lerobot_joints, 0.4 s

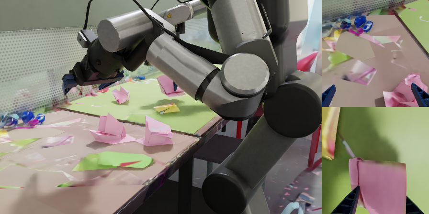R joints -79 -60 82 -89 88 -72 76, 380 -205 58, -10 4 -99, 87 -48 -10, 46. L joints 22 29 29 -142 -122 -65 -75, 336 321 162, 78 -20 -59, -27 -96 -2, 101. Camera -302 913 373, 53 -80 -29, -83 -55 0
{"right_j1.pos": -78.9, "right_j2.pos": -60.0, "right_j3.pos": 82.0, "right_j4.pos": -89.2, "right_j5.pos": 87.8, "right_j6.pos": -72.3, "right_j7.pos": 76.4, "right_grip.pos": 46, "left_j1.pos": 22.1, "left_j2.pos": 28.9, "left_j3.pos": 29.1, "left_j4.pos": -141.7, "left_j5.pos": -121.6, "left_j6.pos": -65.4, "left_j7.pos": -74.8, "left_grip.pos": 100}

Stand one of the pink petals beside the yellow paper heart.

{"right_j1.pos": -77.2, "right_j2.pos": -56.5, "right_j3.pos": 83.3, "right_j4.pos": -88.6, "right_j5.pos": 89.9, "right_j6.pos": -69.6, "right_j7.pos": 80.5, "right_grip.pos": 25, "left_j1.pos": 22.1, "left_j2.pos": 28.9, "left_j3.pos": 29.1, "left_j4.pos": -141.7, "left_j5.pos": -121.6, "left_j6.pos": -65.4, "left_j7.pos": -74.8, "left_grip.pos": 100}
